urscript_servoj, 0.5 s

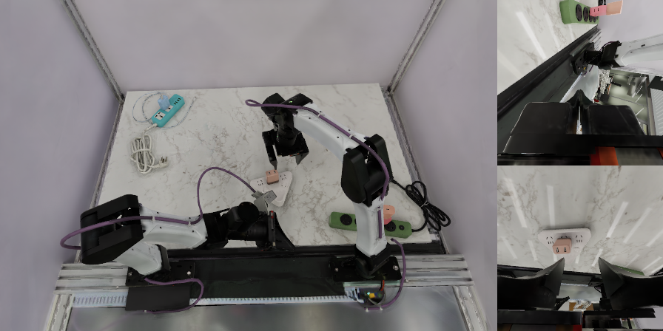R joints 33 117 104 -71 4 21, 320 -87 122, 13 2 -99, 22 -98 1, 71. L joints -73 82 29 26 11 -72, 49 -78 115, 7 -89 -45, -16 -46 87, 0. Camera -193 18 956, 52 2 -86, -1 -100 -3
servoj([0.5741, 2.0389, 1.8114, -1.2359, 0.0720, 0.3732]) # right
rq_move(44) # right
servoj([-1.2707, 1.4332, 0.5000, 0.4532, 0.1909, -1.2560]) # left
rq_move(255) # left

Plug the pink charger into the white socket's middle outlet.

servoj([0.5356, 1.9599, 1.7789, -1.2633, 0.0587, 0.3002]) # right
rq_move(43) # right
